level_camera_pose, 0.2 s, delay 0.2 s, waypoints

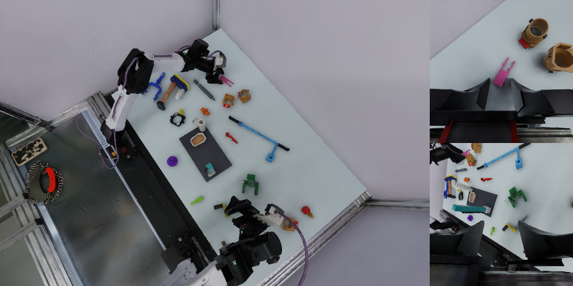R 98 762 -24, 19 60 78, 74 43 -52, 85. L 33 935 603, 87 49 -8, -12 5 -99, 51. Camera 955, 0 97 26, 100 0 0
R525690244519560578574543448085 L508734401587549492488505401051

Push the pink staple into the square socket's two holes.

R525691244518560578574544449085 L506734393586550495494500400052
